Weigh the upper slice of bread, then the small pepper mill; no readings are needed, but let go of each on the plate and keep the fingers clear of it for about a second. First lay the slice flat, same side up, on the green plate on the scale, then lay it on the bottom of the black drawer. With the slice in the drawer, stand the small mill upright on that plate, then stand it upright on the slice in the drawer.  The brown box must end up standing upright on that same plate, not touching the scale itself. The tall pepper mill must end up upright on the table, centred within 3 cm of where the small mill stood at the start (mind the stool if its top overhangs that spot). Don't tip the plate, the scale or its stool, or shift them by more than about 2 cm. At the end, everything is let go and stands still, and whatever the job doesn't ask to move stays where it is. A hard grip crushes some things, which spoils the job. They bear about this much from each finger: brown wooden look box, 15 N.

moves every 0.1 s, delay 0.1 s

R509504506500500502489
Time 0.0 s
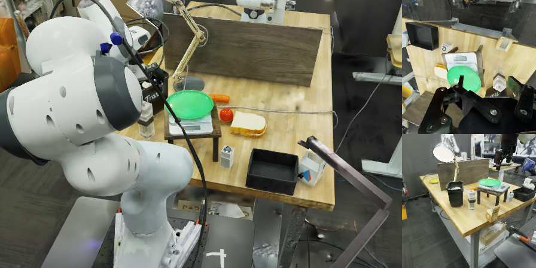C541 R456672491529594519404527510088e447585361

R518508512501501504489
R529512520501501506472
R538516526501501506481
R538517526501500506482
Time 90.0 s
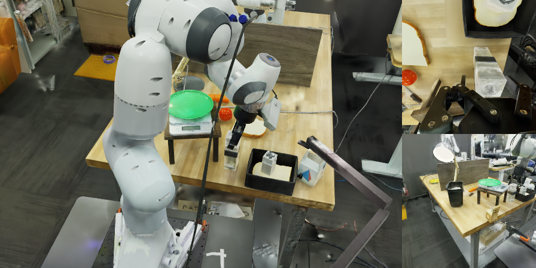C541 R525724496476597508471501404080e485581423

R500455493499501501500
R488458493497508500500
R477464493495515499500
R463474494493521499500
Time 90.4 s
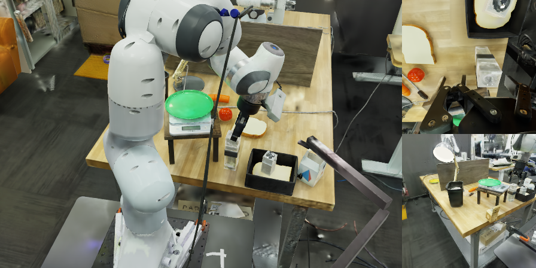C541 R527715497477597508467500406079e480579421

R451481493492524498500
R444485492492525498500
R443486492492526497500
R446486491492527496500
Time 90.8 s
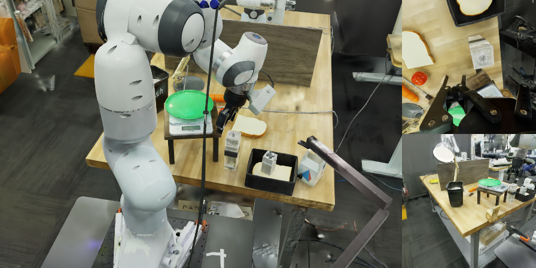C541 R517711498480598506449495414079e472576418

R449486491493527496500
R451487491493527495505
R451488490493528495505
R451489490493528495500
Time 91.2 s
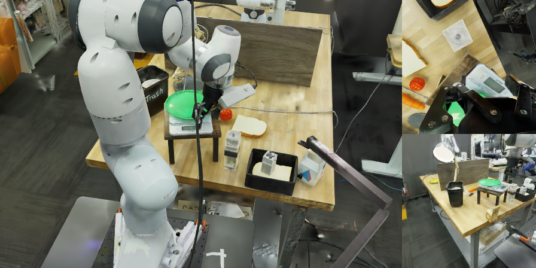C541 R502708499484599502428490431080e461575415

R450490489492528496500
R450490488492527496500
R450491488492527496500
R450491487492527496500
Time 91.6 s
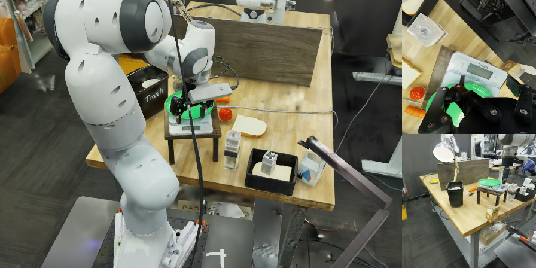C541 R486706500489599498410490457085e451575411

R450492487491528496500
R452495487491528496500
R453498488491528496500
R454504489491527496500e475505495
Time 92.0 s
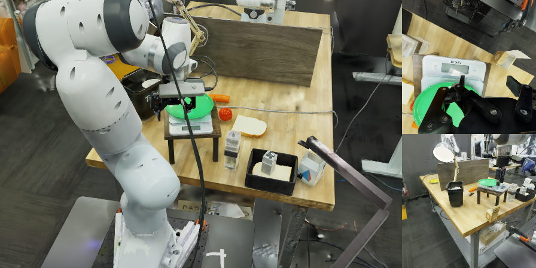C541 R471705499492599493402491484085e444575408

R454509491492527497500e481505501
R468507493494520498500
R472512494493519498500
R474517496493519498500
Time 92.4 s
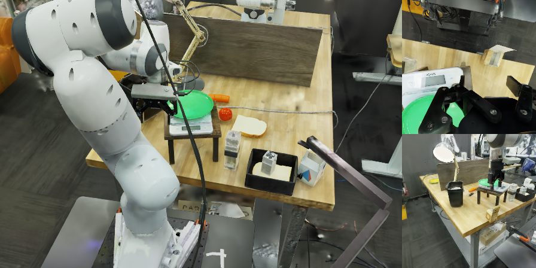C541 R458708498494599489400494506085e440576408

R475518498494517499500
R475520500494516500500
R479519502496514500500
R481518503496513501500
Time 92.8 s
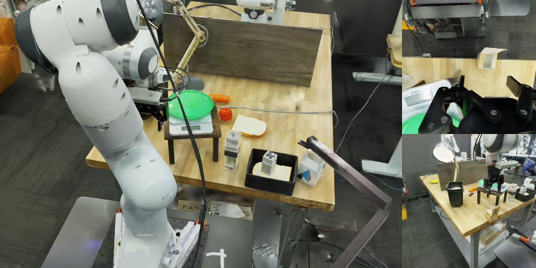C541 R450713496495599484403499525085e442576412

R483516504497511501500
R487512504498508502500
R490510503498505503500
R493510502499503503500
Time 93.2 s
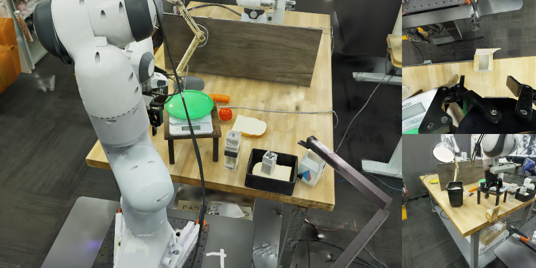C541 R446717497495598481406501534085e449576417

R495510501499502502500
R495510500
R494511499
R495510498499502502500
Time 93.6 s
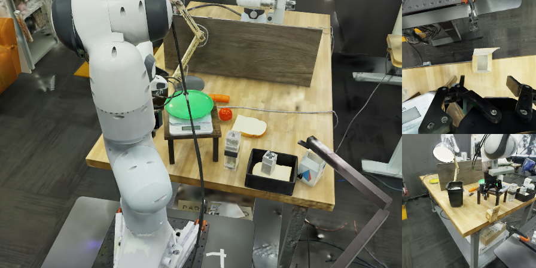C541 R445720497494598481407501536085e455576421

R496508498
R498506498
R500504498
R501502499
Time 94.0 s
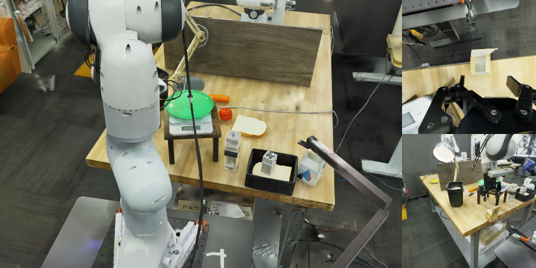C541 R443722497493598480407500537085e461577423

R502502499
R503501499
R502501499
R502501499
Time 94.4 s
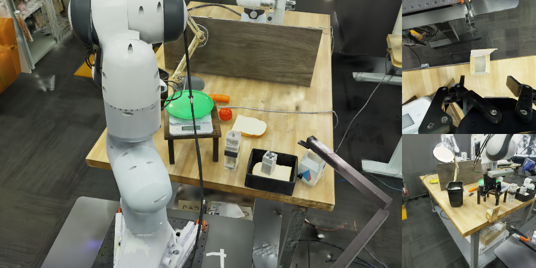C541 R444722497492598480407500537085e462577424

hold
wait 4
R499512495
R498523492
R494536489
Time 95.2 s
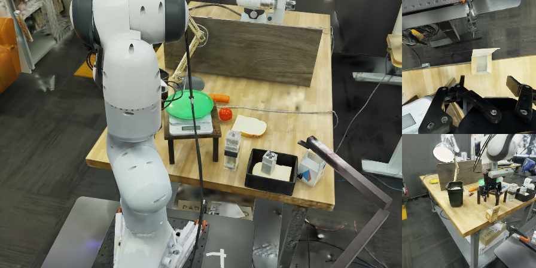C541 R445723497494598481407501537085e464577425

R489544488499502503500
R486549488499502504500
R486549489498502504500
R488536492498502503500
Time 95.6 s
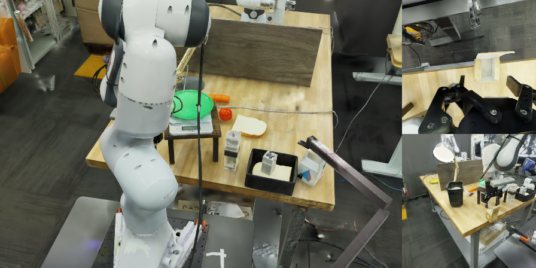C541 R445735494494598482407501537085e475582433

R490531494
R494526498
R497519501
R497511503
